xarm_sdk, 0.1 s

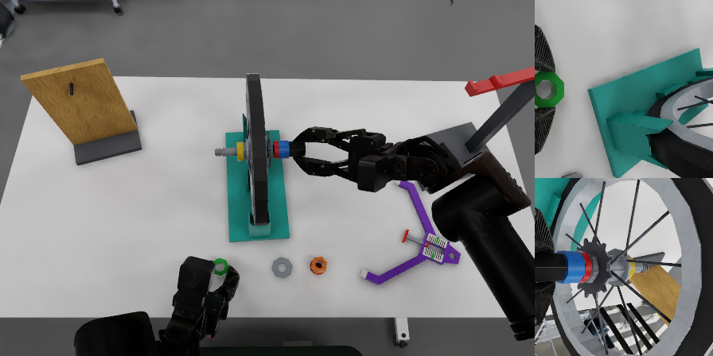R 546 -46 162, 34 83 -45, 75 6 66, 28. L 340 104 32, 69 -17 -70, -23 -97 0, 34. Camera 154 26 861, 43 -2 -90, 1 -100 3
right.set_servo_cartesian([545.8, -46.0, 162.2, 124.6, -36.9, 135.3])
right.set_gripper_position(253)
left.set_servo_cartesian([340.5, 104.1, 31.9, 179.7, -45.4, -13.2])
left.set_gripper_position(304)

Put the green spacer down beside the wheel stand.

right.set_servo_cartesian([545.8, -46.0, 162.2, 124.8, -36.9, 135.2])
right.set_gripper_position(0)
left.set_servo_cartesian([339.5, 104.2, 17.4, 180.4, -45.5, -13.8])
left.set_gripper_position(0)
